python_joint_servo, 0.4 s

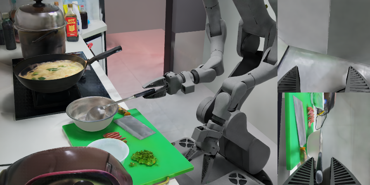R joints -78 -1 -41 -96 -89 -47 -22, 463 -59 109, 99 -11 -5, 5 -1 100, 40. L joints 68 1 1 -102 0 54 0, 430 232 -169, 49 0 -87, -2 -100 -2, 119. Base. Camera 1274 1047 785, -51 -74 -44, -82 57 0
right.servo_j([-1.365, -0.026, -0.717, -1.671, -1.562, -0.813, -0.375])
right.gripper.move(0.040)
left.servo_j([1.191, 0.016, 0.012, -1.780, 0.008, 0.944, -0.005])
left.gripper.move(0.119)
base.move(0.000, 0.000, 0.000)

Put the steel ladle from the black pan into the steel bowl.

right.servo_j([-1.516, -0.070, -0.743, -1.751, -1.569, -0.837, -0.468])
right.gripper.move(0.042)
